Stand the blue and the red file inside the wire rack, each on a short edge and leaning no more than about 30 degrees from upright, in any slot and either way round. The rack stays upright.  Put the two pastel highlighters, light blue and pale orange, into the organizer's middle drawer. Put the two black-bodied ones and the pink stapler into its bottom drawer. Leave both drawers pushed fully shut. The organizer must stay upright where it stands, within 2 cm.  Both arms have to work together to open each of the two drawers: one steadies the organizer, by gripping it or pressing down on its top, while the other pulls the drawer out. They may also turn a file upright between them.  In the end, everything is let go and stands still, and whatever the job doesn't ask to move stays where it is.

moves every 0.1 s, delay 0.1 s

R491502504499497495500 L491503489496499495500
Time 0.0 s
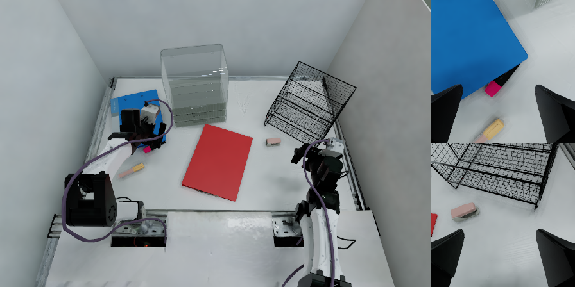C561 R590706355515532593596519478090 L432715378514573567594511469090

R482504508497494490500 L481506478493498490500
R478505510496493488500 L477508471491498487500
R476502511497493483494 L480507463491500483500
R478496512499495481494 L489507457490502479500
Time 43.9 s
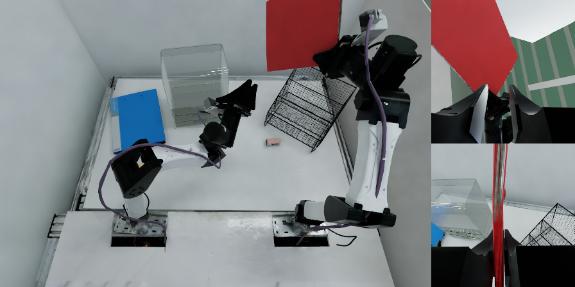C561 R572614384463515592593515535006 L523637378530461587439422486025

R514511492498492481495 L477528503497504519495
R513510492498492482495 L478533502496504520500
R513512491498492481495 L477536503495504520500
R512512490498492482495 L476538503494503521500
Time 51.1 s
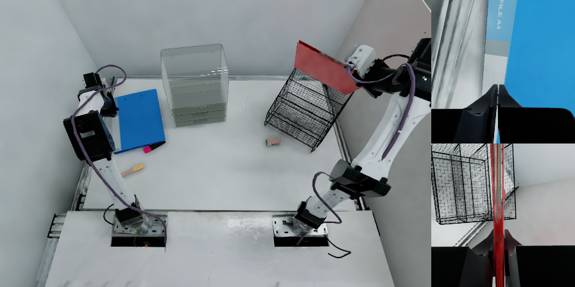C561 R605633379473558577551441562006 L382724412482587546593500537000

hold
R503505504
R507510508499500501495
R510514510498499501495
R512518511497499502495
R514520509497499502495
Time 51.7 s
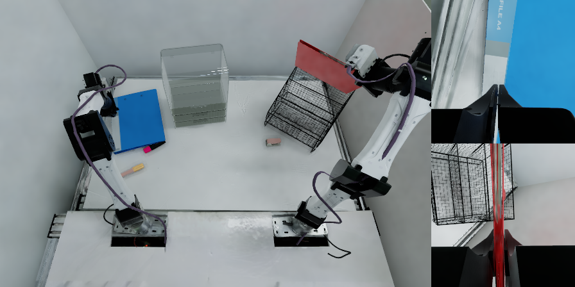C561 R607634381473558577551441562006 L382723412481586547593500537000

R514519505497499502495
R512516501497499502495
R511513500
R509515502497498502495
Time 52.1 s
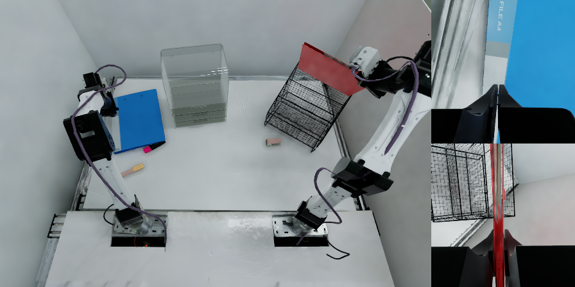C561 R612638382474559576551442563006 L382723412481586547593500537000

R507517503497498503495
R505519506495499503495
R504521508494499503495
R502521511494500503495
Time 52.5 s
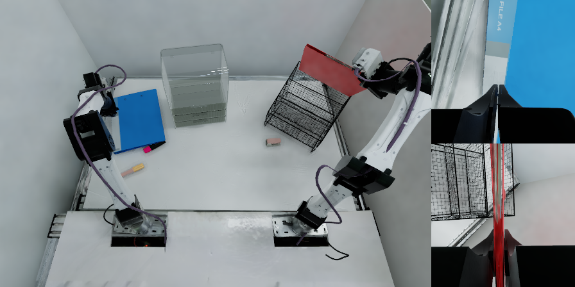C561 R614640383472559575551443564006 L382723412481586547593500537000

R501519511493501502495
R499515509494502501495
R497513507494502500495
R497510506494503499495
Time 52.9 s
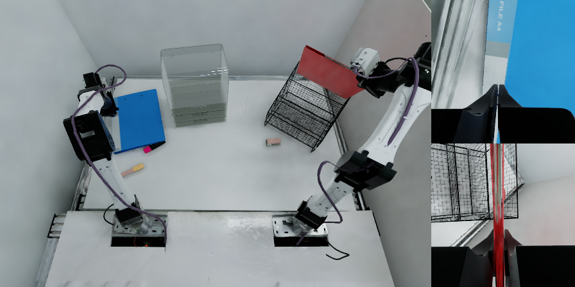C561 R614644387470562573551446567006 L382723412481586547593500537000

R498508506494504499495
R498508506494504499495
R498508505494504500495
R499508501494504500495
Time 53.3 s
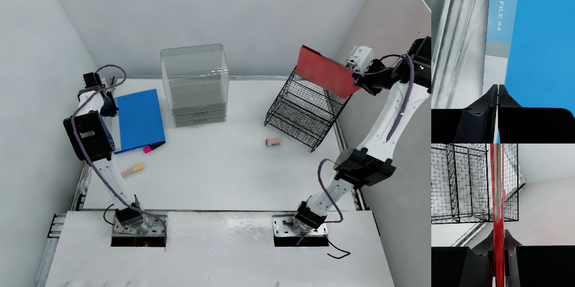C561 R613646390471564571551447568006 L382723412481586547593500537000

R499506498495504500495
R499505496496503500495
R499505496496503500495
R498505496496502501495
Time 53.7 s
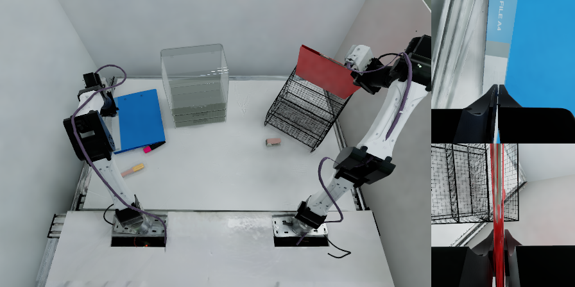C561 R614646390472565571552448568006 L382723412481586547593500537000

R498504496496502501495
R498504496497502501495
R498503496497502501495
R499503497
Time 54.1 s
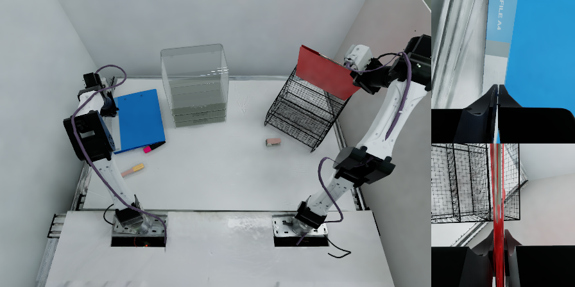C561 R614646390473566571553449568006 L382724412481586547593500537000

R499503497
R499502498
hold
hold
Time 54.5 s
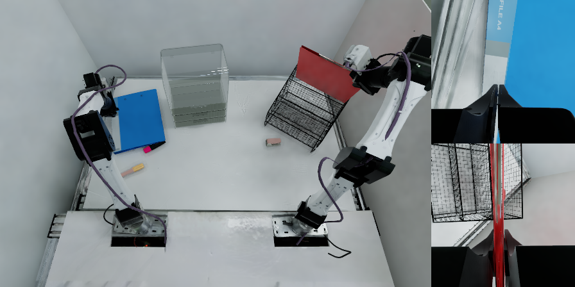C561 R613647389474567570554450568006 L382724412481586547593500537000

hold
R500508506497500500495
R502515513494500501495
R504523519492501502495
R508528523490501502495
R512531520490501503495
R513528517492501503495
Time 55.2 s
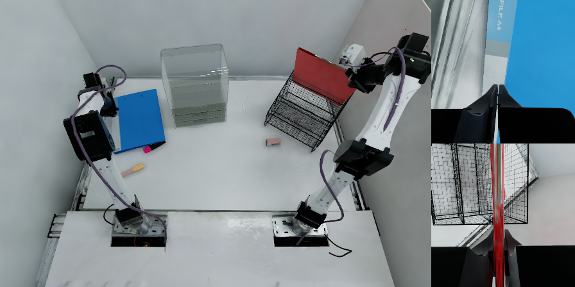C561 R615655396472572563555458572006 L382724412481586547593500537000

R512527514493501503495
R510525510494500503495
R509517508496500502495
R508514507498500502495
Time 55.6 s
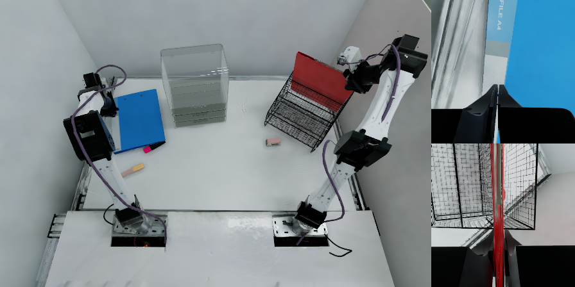C561 R617664400469576558556466575006 L382724412481586547593500537000

R507511505498500502495
R506510504
R506511505
R506512505499499502495
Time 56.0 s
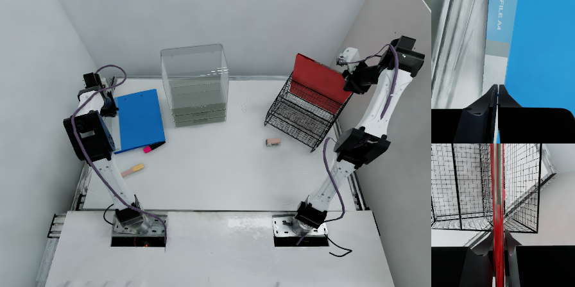C561 R618666401468577556557468576006 L382724412481586547593500537000

R506512506
R507512507500499502495
R507513508
R507511507
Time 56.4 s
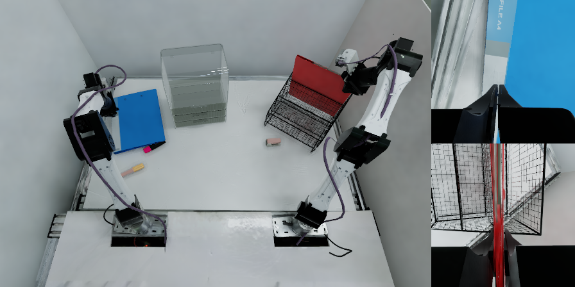C561 R618669402468577555557470576006 L382724412481586547593500537000

R507509506
R506506505
R506504505
R505504504
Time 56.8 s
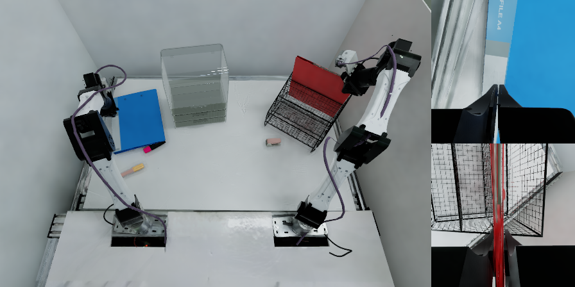C561 R618670402468577555557470576006 L382724412481586547593500537000

R505504504
R504504504
R502503503
R499501502
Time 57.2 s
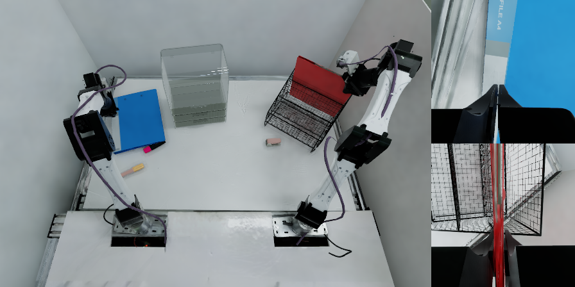C561 R620671403467577555557470576006 L382724412481586547593500537000

R498499501
R498499500
R498498499
R499498499
